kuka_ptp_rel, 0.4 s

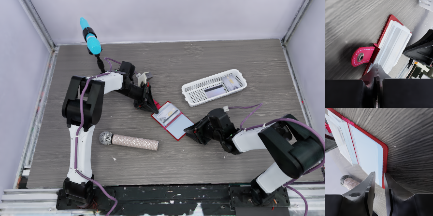R joints 32 91 22 26 -7 83, 255 -73 16, 54 50 -67, -49 -46 -74, 13. L joints -16 130 85 -33 51 -16, 355 58 17, -9 -79 -61, -5 -61 79, 0. Camera -166 14 960, 49 2 -87, -1 -100 -2

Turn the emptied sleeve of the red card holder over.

R: GRIP(12.9)
L: PTP_REL {A1 0.03, A2 0.05, A3 0.01, A4 0.10, A5 0.00, A6 -0.07}
